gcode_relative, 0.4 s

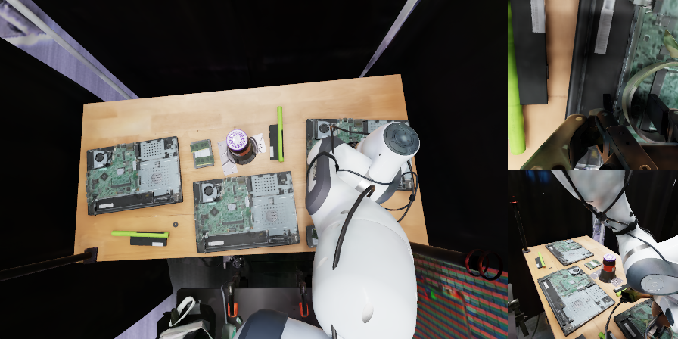R 592 -165 45, 0 0 -100, 97 25 0, 40. Camera 424 58 861, 16 10 -98, 13 -99 -8

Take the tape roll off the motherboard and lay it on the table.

G91 G1 X-0.4 Y-0.3 Z-0.2 A0.0 B0.0 C0.0 S39.9
